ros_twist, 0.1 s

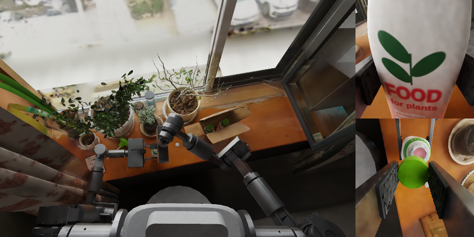R 389 109 239, 14 15 -98, 98 9 15, 30. L 409 130 97, 10 -98 -18, -99 -9 -6, 57. Camera 71 20 1309, 42 0 -91, 1 -100 1

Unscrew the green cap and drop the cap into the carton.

right_twist: {linear: {x: 0.008, y: -0.003, z: 0.005}, angular: {x: 0.01, y: -0.08, z: 0.01}}
right_gripper: {position: 0.000}
left_twist: {linear: {x: 0.001, y: 0.000, z: -0.015}, angular: {x: -0.09, y: 0.06, z: 0.00}}
left_gripper: {position: 0.018}
